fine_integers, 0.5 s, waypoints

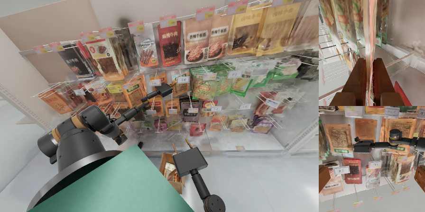R 378 271 800, 45 89 5, -89 45 -1, 72. L 712 605 917, 96 -27 9, 27 96 0, 4. Base. Head 49 43. Camera 126 40 1356, 45 64 -62, 73 -66 -16
37804,27051,79965,-8336,13509,8654,7178,71155,60548,91653,2056,14686,-2225,422,0,0,0,8509,7518

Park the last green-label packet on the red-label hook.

37793,27062,79971,-8335,13507,8655,7177,60259,50880,93355,2271,15806,-8149,66,-2,0,6,8494,7517
